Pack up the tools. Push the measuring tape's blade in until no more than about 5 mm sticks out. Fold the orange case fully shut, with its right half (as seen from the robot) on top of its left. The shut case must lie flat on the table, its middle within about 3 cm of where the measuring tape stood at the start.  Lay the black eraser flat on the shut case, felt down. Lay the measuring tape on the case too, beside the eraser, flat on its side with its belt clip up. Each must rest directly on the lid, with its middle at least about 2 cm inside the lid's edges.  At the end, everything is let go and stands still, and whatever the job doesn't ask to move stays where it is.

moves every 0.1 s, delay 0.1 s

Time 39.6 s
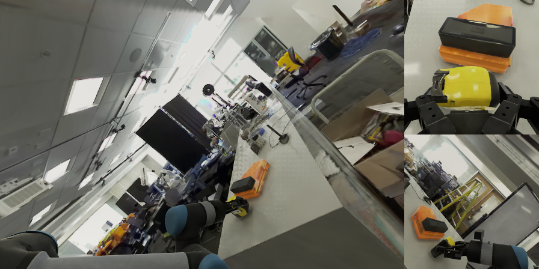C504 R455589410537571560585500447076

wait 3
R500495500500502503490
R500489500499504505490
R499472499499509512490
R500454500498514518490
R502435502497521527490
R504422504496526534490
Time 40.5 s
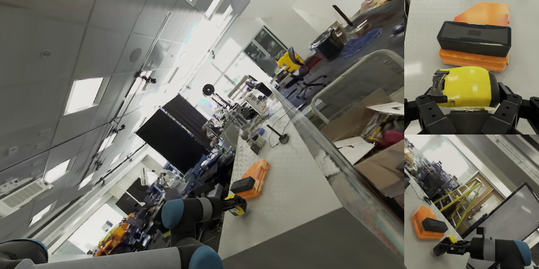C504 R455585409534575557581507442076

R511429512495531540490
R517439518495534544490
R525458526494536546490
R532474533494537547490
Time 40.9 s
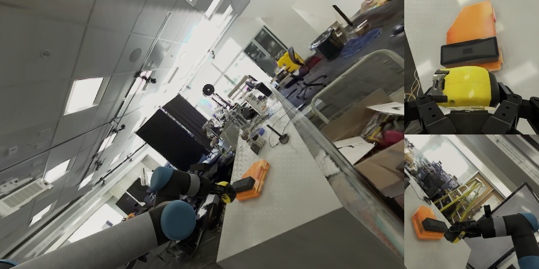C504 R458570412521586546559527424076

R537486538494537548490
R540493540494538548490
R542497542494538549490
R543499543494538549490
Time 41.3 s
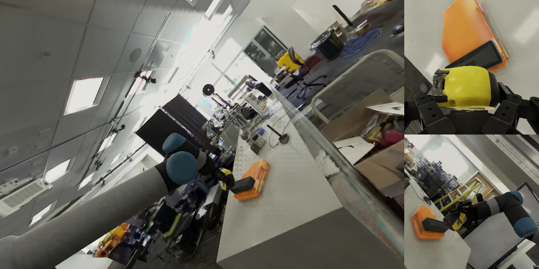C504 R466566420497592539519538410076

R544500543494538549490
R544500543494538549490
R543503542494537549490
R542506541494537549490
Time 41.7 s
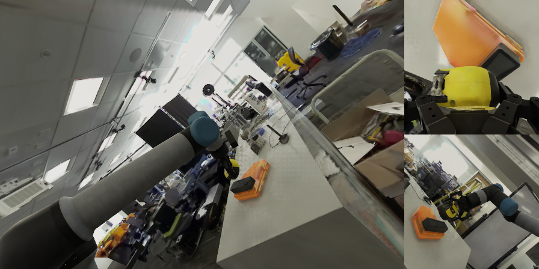C504 R476567431471588539475532409076

R534518534494534544490
R527530526495531540490
R518539517496525532490
R511544510497520527490
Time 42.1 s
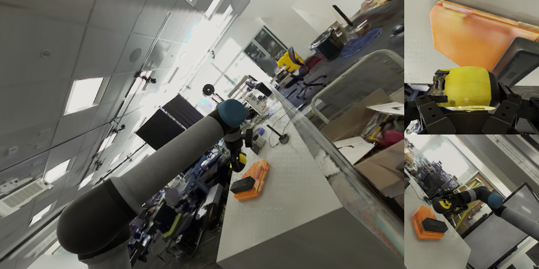C504 R484572439452575545441511420076

R506538506498514518490
R503531503499509512490
R502524502499506507490
R501518501500503504490
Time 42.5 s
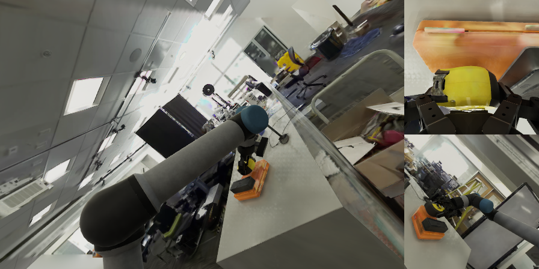C504 R486581441446567551430498429076

R501512501
R501507500
R501503500
hold
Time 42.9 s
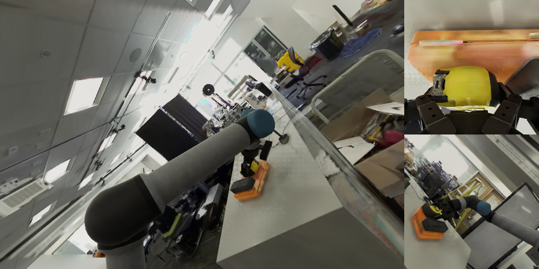C504 R486585441445566552429496430076

hold
hold
R501501500500500500514
R501501500500500500509
R501501500500500500509
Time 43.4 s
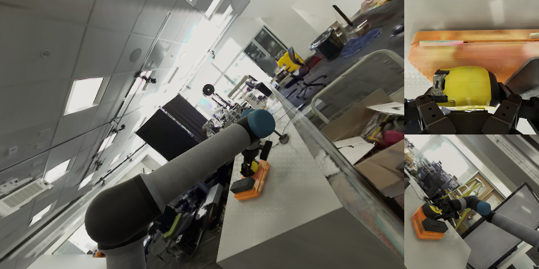C504 R486585441445566552429496430076

R500501500500500500509
R500501500500500500509
hold
hold
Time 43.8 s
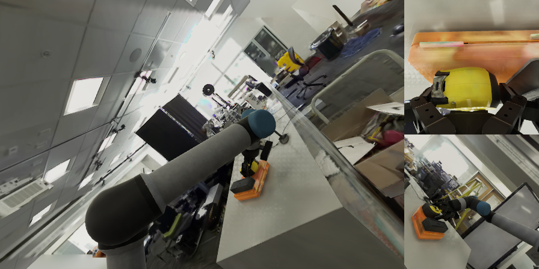C504 R486585441445566552429496430085

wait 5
R503496497
R507492493
R514482486
R521474481
R524470481500496497500
R525468483500492494500
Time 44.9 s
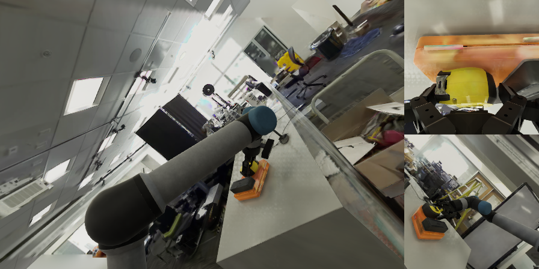C504 R488583438445566552429495430085

R521473492500481487500
R518480500501471482500
R516486507501463477500
R514490512501457473500
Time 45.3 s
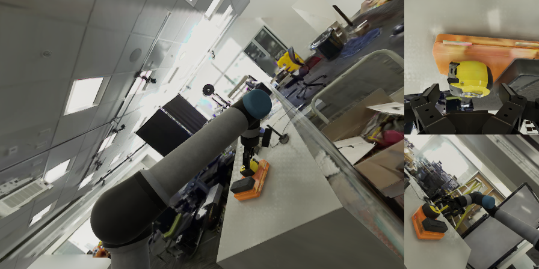C504 R494577436445570544438501421085

R513492515501454472500
R512492517501452471500
R512493518501451470500
R512493519501451470500
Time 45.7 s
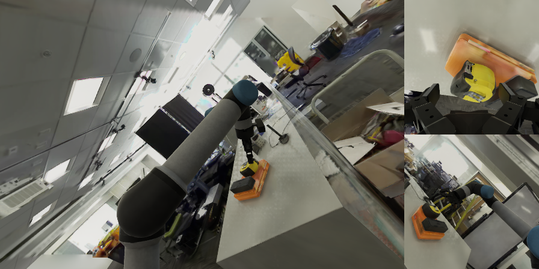C504 R497575439449582525473513405085

R513493519501451470500
R513493519500451470500
R514503521500451471460
R516512523500451471460
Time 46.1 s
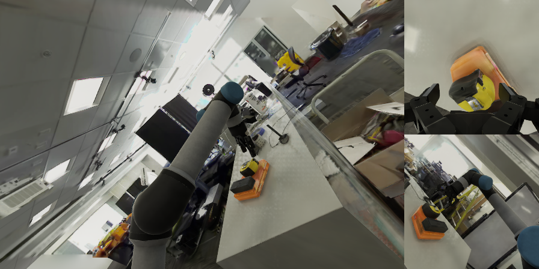C504 R500574443465593508517515403085

R516524525500455474460
R516533525499458476490
R513533521499467482466
R510530517499475486481
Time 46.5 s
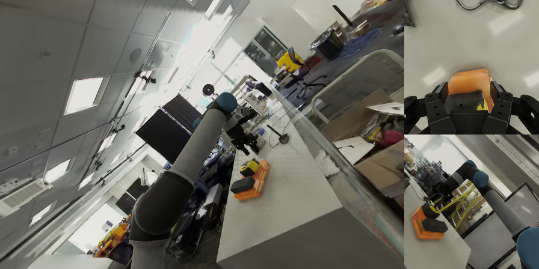C504 R504578448486599499555507417054

R506521512499484491500
R503513508500490495500
R501508505500495497500
R499504503
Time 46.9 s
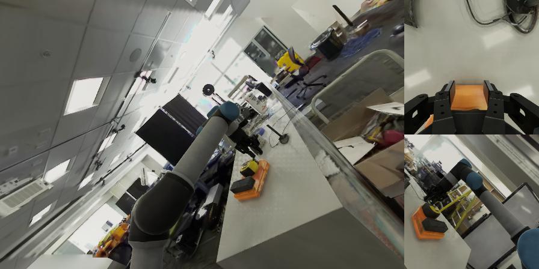C504 R506584451495600497568501427042

R499502502
hold
hold
hold
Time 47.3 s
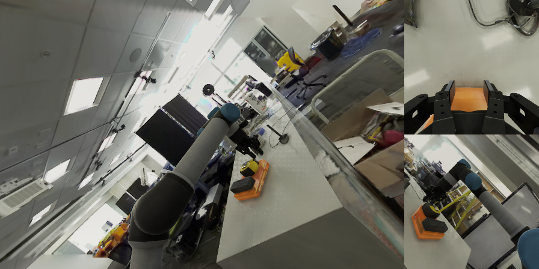C504 R506585452496600496569500428042

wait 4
R500502499
R500506499499500501500
R501515499498500502500
R501523499498500503500
R499524496497500503500
R496523494497500503500
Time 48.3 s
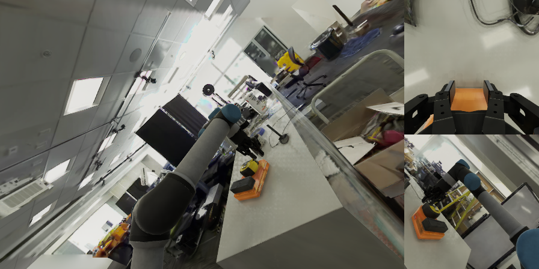C504 R506587452495600495569500428042

R492517491497500503500
R489513488497500503500
R483508482496500504500
R478504477496500505500
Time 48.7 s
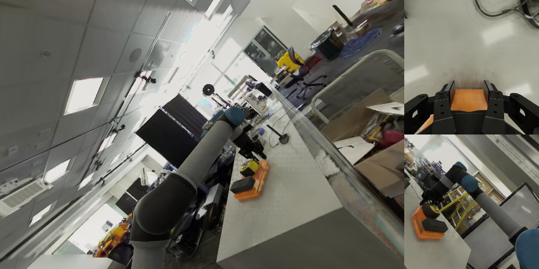C504 R504592450493599493569500428042

R473502472495501506500
R468502468494501506500
R466502465494501506500
R464502464494500506500
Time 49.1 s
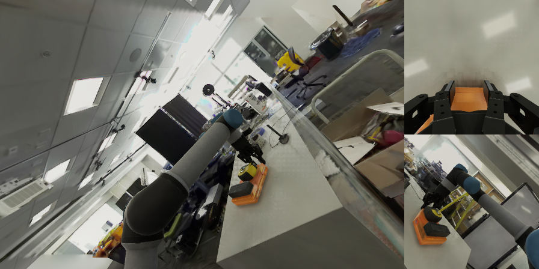C504 R498592444488599489569500428042

R463502463496500505500
R463501463497500504500
R463501463498500502500
R463501462
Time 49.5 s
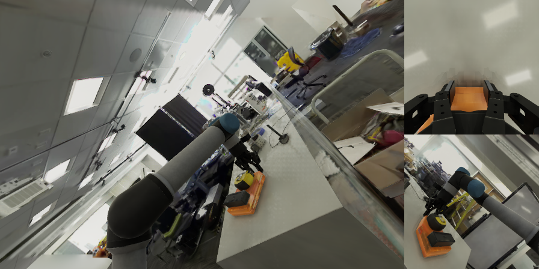C504 R489593436484598485569500428042

R464501464
R465501465
R471501471
R477501476
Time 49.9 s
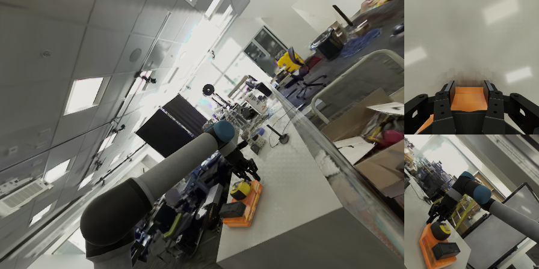C504 R480593427484597485569500428042

R485501484
R492501490
R496501494
R499501496
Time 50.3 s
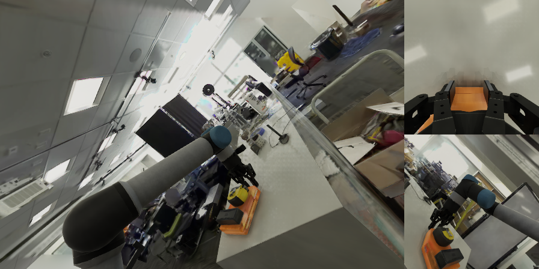C504 R476593423484597485569500428042

R500501497
R500501498
hold
hold
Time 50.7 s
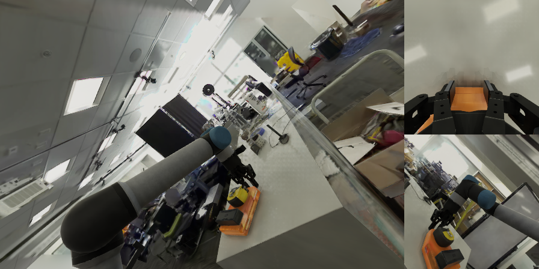C504 R476593423484597485569500428042

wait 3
R505498504
R509495508
R515482514500500500540
R520470519500500500540
R520448519500500500540
R518429518500500500540
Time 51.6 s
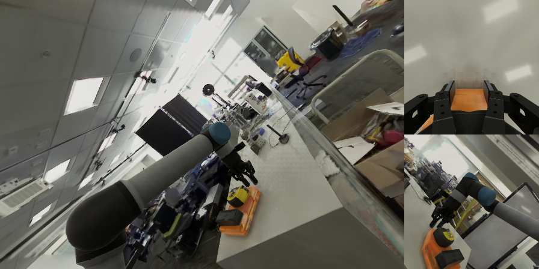C504 R478589425484597484569500428046

R515421515500500500534
R513419513500500500519
R509433510500500500505
R507447508
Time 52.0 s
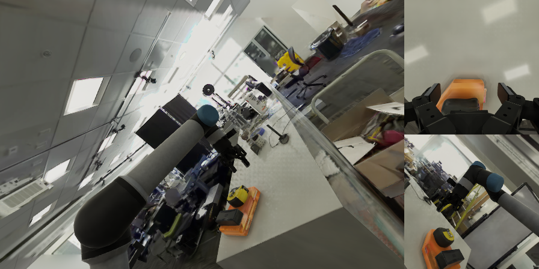C504 R482571428484597484569500428082

R504466506
R502480505
R501490504
R501496503
